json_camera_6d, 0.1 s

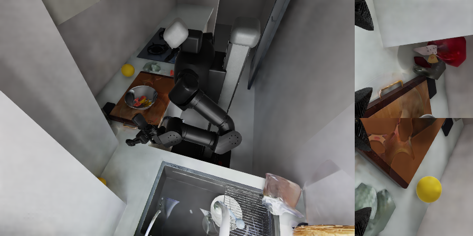R -132 -528 1468, -76 54 36, -32 -80 51, 92. L -266 95 981, -70 4 71, 52 -65 55, 92. Camera 1182, 0 -62 -78
{"right": {"position": [-0.132, -0.528, 1.468], "rotation": [-0.562, -0.277, -0.779, -0.320, -0.796, 0.514], "gripper": 0.092}, "left": {"position": [-0.266, 0.095, 0.981], "rotation": [-0.488, -0.755, -0.438, 0.522, -0.655, 0.547], "gripper": 0.092}}

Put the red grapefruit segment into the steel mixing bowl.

{"right": {"position": [-0.105, -0.513, 1.484], "rotation": [-0.539, -0.124, -0.833, -0.523, -0.727, 0.446], "gripper": 0.092}, "left": {"position": [-0.266, 0.095, 0.981], "rotation": [-0.488, -0.755, -0.438, 0.522, -0.655, 0.547], "gripper": 0.092}}
